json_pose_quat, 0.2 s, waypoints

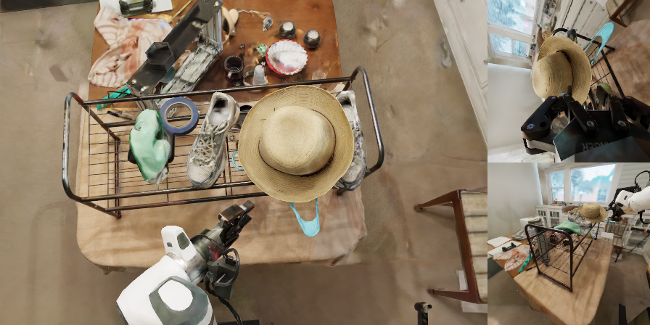R 498 -229 415, 60 -69 -40, -44 14 -89, 51. Camera 381 -212 1260, 27 -2 -96, -5 -100 0
{"arm": {"position": [0.498, -0.229, 0.415], "rotation": [0.126, -0.388, 0.743, -0.531], "gripper": 0.051}}

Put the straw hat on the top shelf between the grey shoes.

{"done": true}
